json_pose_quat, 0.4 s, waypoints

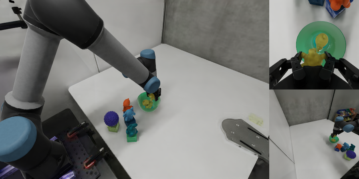R 612 -7 108, 0 -17 -99, 1 99 -17, 61. Camera 162 -397 728, 45 57 -68, 75 -65 -5
{"arm": {"position": [0.612, -0.007, 0.108], "rotation": [0.000, 0.003, 0.996, -0.086], "gripper": 0.061}}

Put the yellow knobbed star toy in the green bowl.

{"arm": {"position": [0.612, -0.007, 0.083], "rotation": [0.001, 0.002, 0.996, -0.086], "gripper": 0.021}}
